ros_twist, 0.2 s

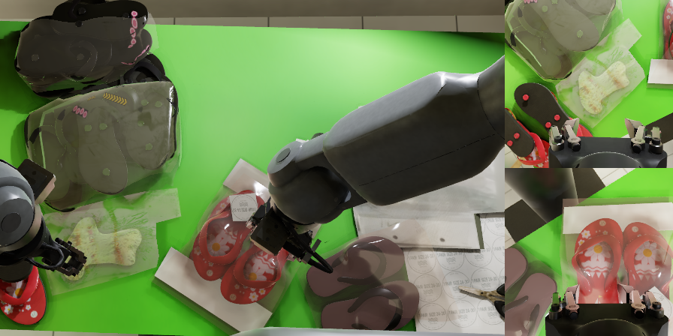R 242 -24 62, -15 9 -98, 52 85 0, 59. L 210 296 165, -3 2 -100, -47 -88 0, 71. Camera 120 7 1086, 24 1 -97, 3 -100 0

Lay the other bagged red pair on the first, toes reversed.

right_twist: {linear: {x: -0.001, y: -0.001, z: -0.003}, angular: {x: -0.01, y: 0.00, z: 0.01}}
right_gripper: {position: 0.024}
left_twist: {linear: {x: 0.000, y: 0.000, z: 0.000}, angular: {x: 0.00, y: 0.00, z: 0.00}}
left_gripper: {position: 0.072}
